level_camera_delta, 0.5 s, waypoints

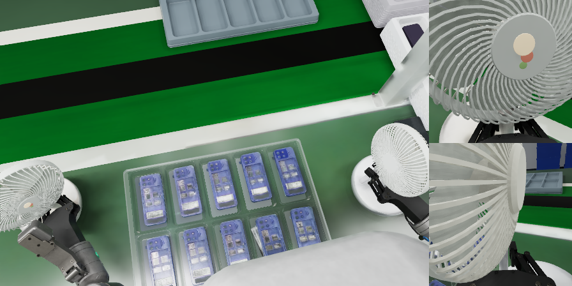R 359 754 252, -61 6 79, 79 11 60, 18. L -358 745 182, -60 14 78, 76 -20 62, 19. Camera 887, 0 92 39, 100 0 0

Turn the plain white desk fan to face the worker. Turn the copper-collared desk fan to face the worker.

R504518470500461499482 L512522490500467500482
